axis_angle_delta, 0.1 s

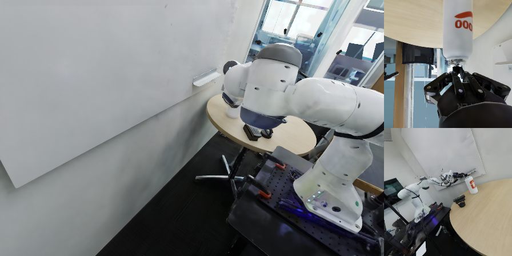R 412 541 248, 93 8 -37, -9 100 0, 16. Camera -687 171 581, 72 43 -55, 60 -77 19

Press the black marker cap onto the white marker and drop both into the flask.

gripper: 4.3
